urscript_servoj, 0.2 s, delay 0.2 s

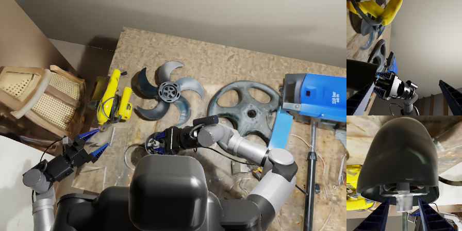R joints -51 -48 67 -95 -102 33 32, 318 42 143, 0 74 -67, -100 1 2, 47. L joints 18 26 22 -96 123 69 80, 313 258 234, 71 -70 -10, 30 18 94, 103. Camera 25 -28 1323, 34 0 -94, 4 -100 1
servoj([-0.8911, -0.8304, 1.1775, -1.6659, -1.7824, 0.5819, 0.5520]) # right
rq_move(139) # right
servoj([0.3202, 0.4516, 0.3783, -1.6710, 2.1448, 1.2052, 1.3902]) # left
rq_move(0) # left

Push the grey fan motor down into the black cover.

servoj([-0.8959, -0.8459, 1.1750, -1.6827, -1.7804, 0.5887, 0.5658]) # right
rq_move(136) # right
